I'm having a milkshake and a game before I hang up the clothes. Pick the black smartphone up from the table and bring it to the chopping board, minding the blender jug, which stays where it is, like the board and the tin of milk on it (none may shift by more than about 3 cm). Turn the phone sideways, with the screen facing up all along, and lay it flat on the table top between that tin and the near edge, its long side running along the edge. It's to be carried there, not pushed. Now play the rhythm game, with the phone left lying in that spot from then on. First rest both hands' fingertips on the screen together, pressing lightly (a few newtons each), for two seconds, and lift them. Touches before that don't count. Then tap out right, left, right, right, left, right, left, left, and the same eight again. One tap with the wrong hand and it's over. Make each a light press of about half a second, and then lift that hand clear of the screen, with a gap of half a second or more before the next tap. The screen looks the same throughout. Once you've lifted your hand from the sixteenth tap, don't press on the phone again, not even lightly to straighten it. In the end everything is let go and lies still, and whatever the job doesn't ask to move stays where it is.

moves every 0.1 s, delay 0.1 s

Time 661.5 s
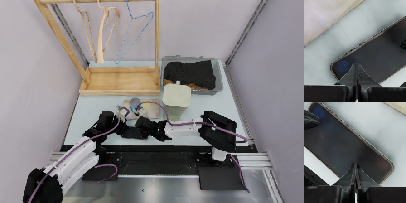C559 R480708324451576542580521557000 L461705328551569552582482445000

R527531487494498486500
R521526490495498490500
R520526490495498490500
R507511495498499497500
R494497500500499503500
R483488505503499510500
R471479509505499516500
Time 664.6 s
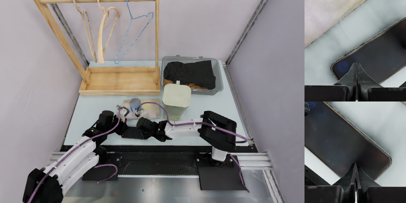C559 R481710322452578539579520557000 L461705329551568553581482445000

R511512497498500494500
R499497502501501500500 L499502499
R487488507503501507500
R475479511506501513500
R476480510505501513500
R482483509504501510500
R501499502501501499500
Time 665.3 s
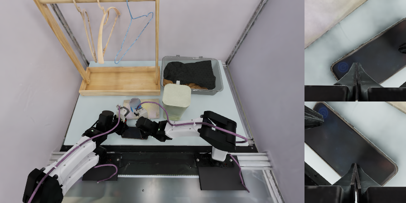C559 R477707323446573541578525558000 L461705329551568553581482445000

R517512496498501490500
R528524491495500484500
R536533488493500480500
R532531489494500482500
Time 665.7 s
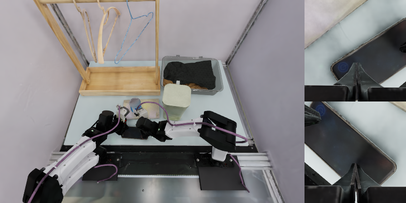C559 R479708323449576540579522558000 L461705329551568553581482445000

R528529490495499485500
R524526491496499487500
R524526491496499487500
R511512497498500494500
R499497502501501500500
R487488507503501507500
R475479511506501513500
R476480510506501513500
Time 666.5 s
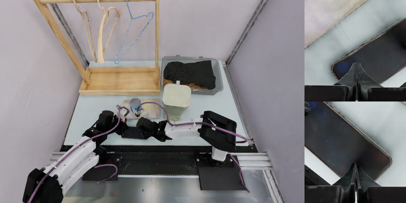C559 R480709322451577540579521557000 L461705329551568553582482445000

R481484509504501510500
R489490506503501506500
R494494504502501503500
R496495503
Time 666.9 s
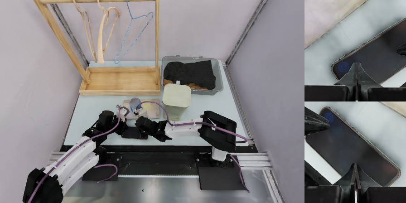C559 R476706324444572542577526558000 L461705329551568553582482445000

R497497503
R498497503
R498497503
R499498502
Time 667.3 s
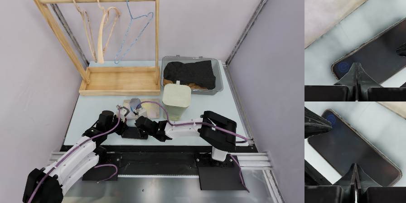C559 R475705324443571542577527558000 L461705329551568553582482445000

R499498502
R499498502
R499498501
R499499501
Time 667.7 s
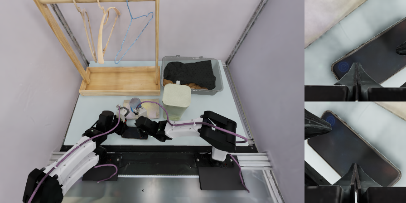C559 R475705325444570543577526558000 L461705329550568553582482445000

R498499500
R498499500
R498499500
hold
hold
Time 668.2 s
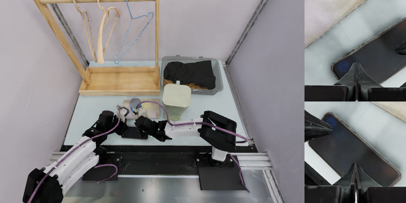C559 R475705325443570544577526558000 L461705329550568553582482445000

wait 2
L495510487493500503500
L489519473485500506500
L484527465481499508500
L482530462480499510500
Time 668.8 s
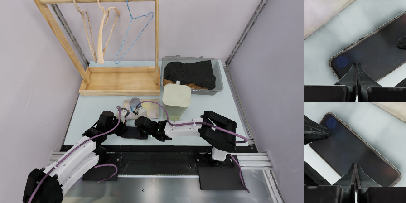C559 R475704325443570544577526558000 L459708325549573548582481446000

L485524470485499508500
L487519476488499507500
L488519477488499506500
L488519477488499506500
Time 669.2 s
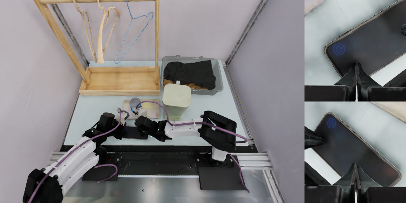C559 R475704325443570544577526558000 L458710322547577544583480447000

L495508489494500503500
L502497500500501499500
L507488513507501496500
L511479526514500493500
L511479526514500494500
L510482522512500495500
R512510496497500493500 L507487514508500496500
R524518491495500487500 L505490510505500497500
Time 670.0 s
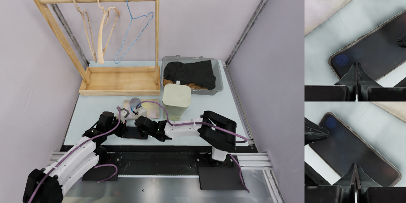C559 R475705325444570544577526558000 L460707326549571550582482446000

R534529487493499482500 L503492508504500498500
R541538484492499479500 L503493507503500498500
R536535485493499481500 L503494506503500498500
R532532486493498484500 L503494504
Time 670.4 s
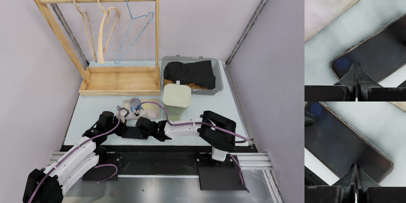C559 R480709323451577541580520557000 L460706328550570552582482445000

R528526488494499487500 L502496503
R528526489494499487500 L502497501
R515512493497499494500 L501498501
R501497499500500500500 L501498500
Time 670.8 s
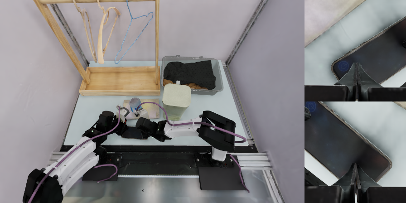C559 R480710323452578541580520557000 L460705328550568553582482445000

R490488503502500507500 L501498500
R478479507504500513500 L501498500
R479480507504500513500 L501498500
R484484505503499510500
R492489502502499506500 L496508487493501503500
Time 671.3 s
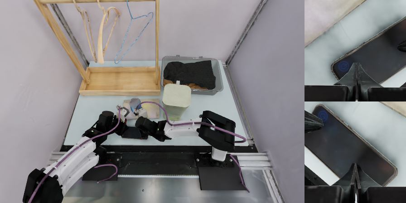C559 R476707324446573543578524557000 L460705328550568553582482445000

R496493501501499503500 L491518474485501506500
R498495500 L486526465481500509500
R499496500 L481531460479499510500
R499496500 L483527467482499509500
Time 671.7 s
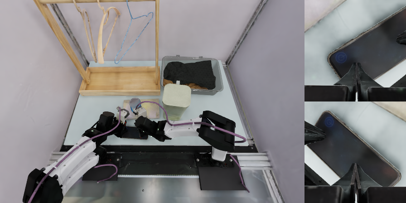C559 R475706325444571543578526558000 L459709324548574547582481446000

R500496499 L485523473486499508500
R500497499 L488519478489499507500
R500497499 L488519478489499507500
R500497499 L494509490495499503500
R500497499 L500499501501500499500
R501497499 L506489515508500496500
R501498500 L511479528515500494500
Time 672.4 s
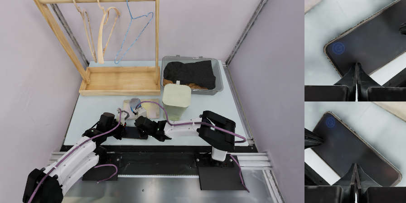C559 R474705325444570543577526558000 L458710322547577543582480447000

L511481526514500494500
R501501500 L508485519511500496500
R502503500 L499501497499500500500
R502503500 L492515479488500505500
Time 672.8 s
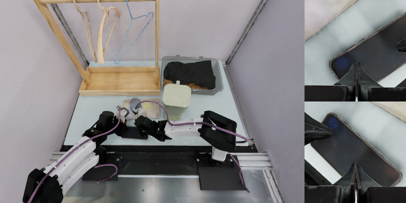C559 R474704325443570543577527558000 L460706327550570551582482445000

R502503500 L485525468483499508500
R502503500 L482531461479499510500
R502503500 L483526468483499509500
R502503500 L484524474486499508500
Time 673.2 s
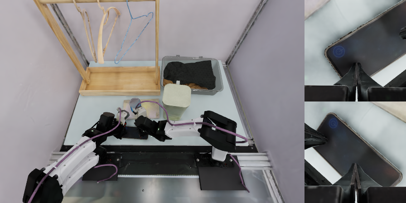C559 R474704325443570543577527558000 L458710322547577544582480447000

R502503500 L487520479490499507500
R502503500 L488519479489499507500
R502503500 L495509490495500503500
R502503500 L501499501501500500500
R501502500 L506489515508500497500
L511479529515499494500
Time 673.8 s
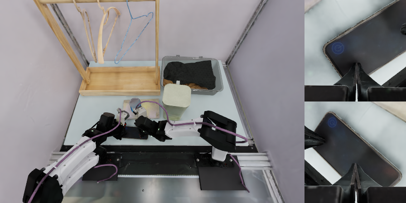C559 R475704325443570543577526558000 L458710321547577543582479447000

L510481527515499494500
L507485521511499496500
L503491511506500498500
L501496505
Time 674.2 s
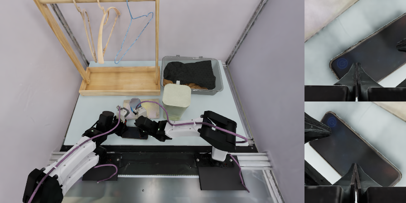C559 R475705325443570543577526558000 L460706327550570551582482445000

L501497503
L501498503
L501498503
L500498502
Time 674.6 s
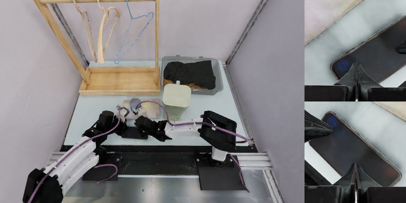C559 R475705325443570543577526558000 L461705328551569552581482445000

hold
hold
hold
hold
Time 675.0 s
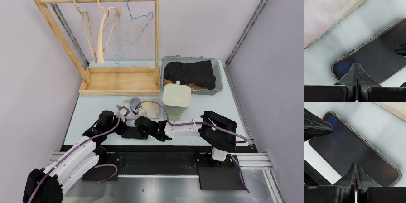C559 R475705325443570543577526558000 L461705329551568553581482445000

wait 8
R512510496498501494500
R523519492495501487500
R533530488493500482500
R541538484492500478500
R536535486493499481500
R531531487494499484500
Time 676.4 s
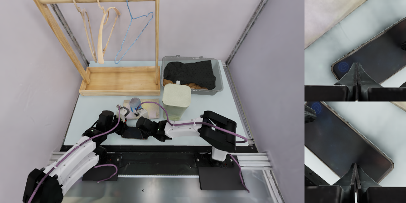C559 R480709323451577540579520557000 L461705329551568553581482445000

R526526489495499487500
R525525489495499487500
R513511495498500494500
R500498500500500500500
R488488504502500507500
R477479508505500513500
R477480508505500513500
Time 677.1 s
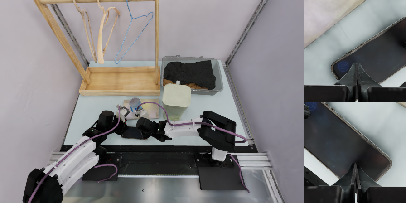C559 R480709323451577540579521557000 L461705328551568553581482445000

R483484506504500510500
R491490503502500506500 L495510487493500502500
R496494502 L490520474486500505500
R498496501 L485528465481499508500
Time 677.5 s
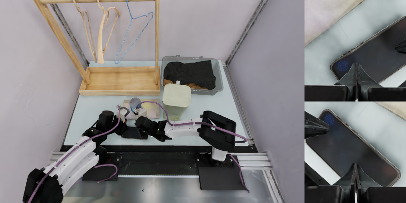C559 R475706325444571543577526558000 L460706327550570551581482445000

R499497500 L481532462480499510500
R499497500 L483528468484498509500
R500498500 L485523475487498508500
L488520481491498507500
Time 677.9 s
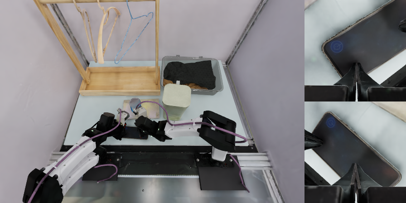C559 R475705325443570543577526558000 L458710321547578542582479447000

L487519482491498507500
L494509493497498503500
L501498504502499499500
L506489518510499496500
L511480531516499493500
L511481530516499494500
R500498499 L508486522512499495500
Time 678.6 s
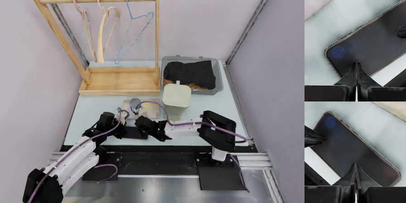C559 R475705325443570543577526558000 L459708324549574546582480446000

R511507495498500493500 L505491513507499497500
R523517491495500487500 L502495508504499498500
R533528487493500482500 L501497505503499499500
R538536484492499479500 L501498505
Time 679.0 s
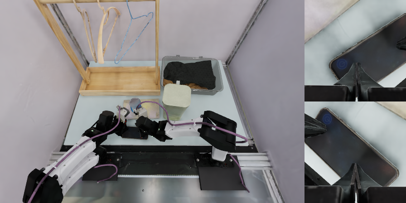C559 R477707324446573542578524558000 L460706327551570551581482445000

R534533485493499482500 L501498503
R528529487494499484500
R524526489495499486500 L499502500
R524526489495499486500 L498503500
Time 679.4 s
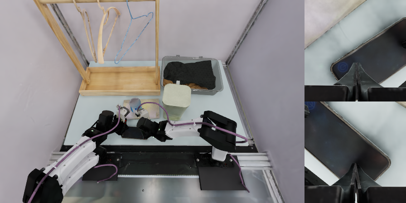C559 R481710323451578540579520557000 L461705329551568553581482444000

R511512494497500493500 L498504499
R499498500500500500500 L498504499
R487488504502500506500 L499503498
R475479508505500513500 L498503498
R476480508504500512500 L498503498
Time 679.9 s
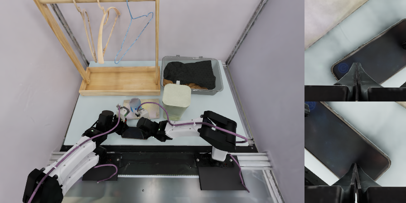C559 R480709323450577541579521557000 L461704329551567553581482444000

R480483507504500510500 L499504498
R500499499500500499500 L499504498
R515511494497500490500 L499502498
R527523489494500484500
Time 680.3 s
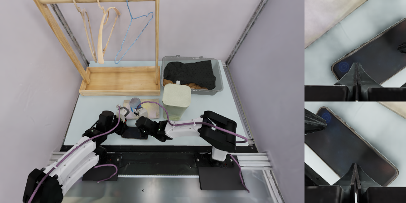C559 R477706324445572542578525558000 L461705329550568553582482445000

R535533485493499480500
R531530487493499483500
R526528488494499485500
R524526489495499486500
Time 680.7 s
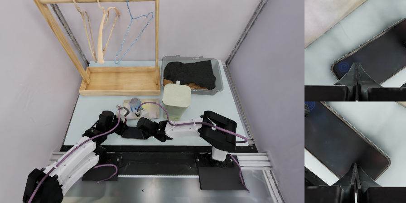C559 R481710323451578540579520557000 L461705329550568553582482445000

R524526489495499486500
R511512494497500493500
R498498500500500500500
R486488504502500506500
R475479508505500513500
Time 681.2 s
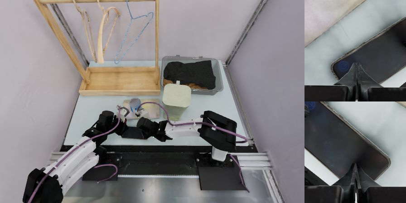C559 R481710323451578540579520557000 L460705328550569553582482445000

R475480508505500512500
R480483506504500510500
R488489504502500505500
R492493502501500503500
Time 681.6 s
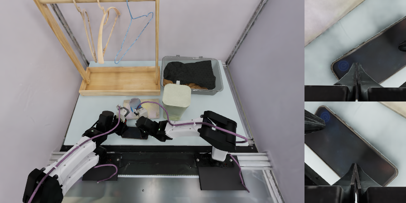C559 R476706324445572542578525558000 L460706328550569553582482445000

R494494501
R494494501
R494495501
R495495501
R495495501
R495496501
R497497500
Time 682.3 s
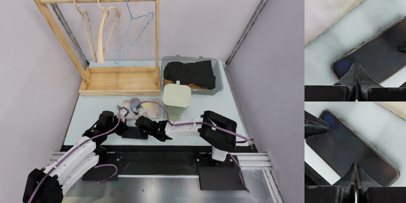C559 R475705325444571543577526558000 L460706328550569553582482445000

hold
hold
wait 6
L495509488493500503500
L490519474485500506500
